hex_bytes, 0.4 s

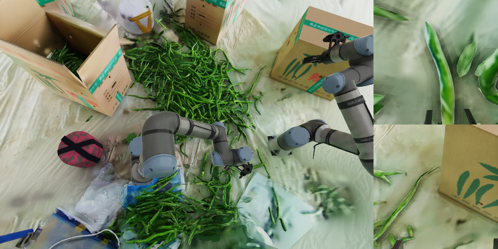R 716 795 682, -2 88 47, 100 -1 7, 87. L 316 1167 179, 1 100 0, -72 1 -69, 34. Camera 1196, 3 93 35, 100 -4 0

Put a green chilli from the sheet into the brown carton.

80080080080080080000C83A80A8B37FF7FE7DDB01
